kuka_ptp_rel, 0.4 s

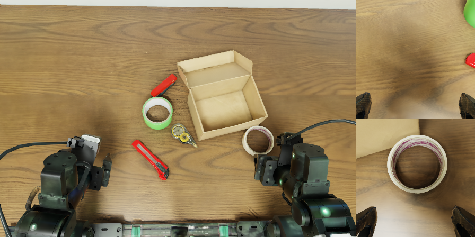R joints 1 33 19 -41 -2 5, 192 -240 90, 57 4 -82, -3 -100 -7, 67. L joints -8 26 15 -34 -1 8, 205 228 99, 70 -7 -71, -22 -97 -12, 78. Camera 67 30 786, 33 -4 -94, -1 -100 3

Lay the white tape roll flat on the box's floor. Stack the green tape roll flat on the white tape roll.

R: PTP_REL {A1 -1.62, A2 18.64, A3 12.75, A4 -6.93, A5 3.19, A6 5.44}
R: GRIP(46.0)
L: PTP_REL {A1 -4.20, A2 19.67, A3 10.32, A4 1.96, A5 6.10, A6 8.87}
L: GRIP(64.8)
